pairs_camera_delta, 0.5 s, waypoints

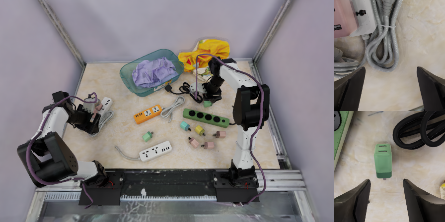R 241 -73 937, -20 50 84, -23 -86 46, 50. L -381 78 864, 24 15 96, 87 40 -29, 76. Camera 857, -3 -49 -87

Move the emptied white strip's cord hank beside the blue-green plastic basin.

R: position x=-153 y=+34 z=-63 rotation rx=-0.1 ry=-4.6 rz=+21.0 grip=+1 | L: position x=-3 y=-5 z=+0 rotation rx=+1.3 ry=-0.6 rz=+0.2 grip=+1
